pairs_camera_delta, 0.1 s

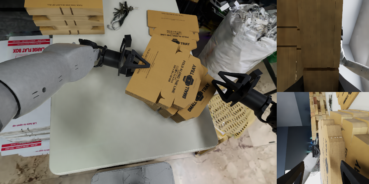R 271 -45 550, -77 -58 29, -1 46 89, 53. L 26 -84 570, 97 25 6, 15 -35 -93, 32. Camera 598, 14 -35 -93

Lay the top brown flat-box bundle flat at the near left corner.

R: position x=+16 y=-46 z=+25 rotation rx=+0.9 ry=+0.5 rz=+3.8 grip=-1 | L: grip=-32
